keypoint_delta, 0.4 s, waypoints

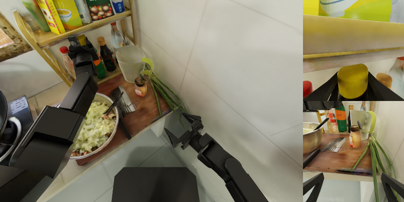R 96 511 198, -63 18 75, 77 1 64, 99. L -303 372 519, -30 -16 94, 95 -1 30, 42. Base. Camera 613, 0 86 50, 100 0 0

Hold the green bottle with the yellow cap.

R500500500500500500500500500 L498487504461491485542489510 B500500500
